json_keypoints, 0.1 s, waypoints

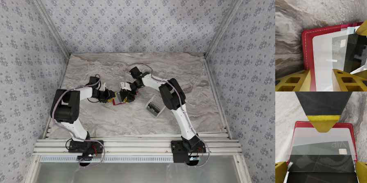R 339 97 29, -22 72 -66, 96 29 0, 84. L 319 167 21, 19 -63 -75, 21 -72 66, 24. Camera -167 -1 955, 50 0 -87, 0 -100 0
{"right": {"points": [365.7, 10.7, 108.2, 289.0, 81.3, 29.2, 388.7, 112.1, 28.9]}, "left": {"points": [296.1, 242.6, 110.5, 324.1, 150.9, 35.0, 314.7, 182.4, 6.0]}}

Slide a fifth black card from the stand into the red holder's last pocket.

{"right": {"points": [364.0, 19.3, 102.7, 288.0, 93.1, 27.0, 384.9, 123.0, 26.7]}, "left": {"points": [296.2, 242.3, 109.5, 322.8, 152.6, 31.4, 313.2, 184.2, 3.7]}}
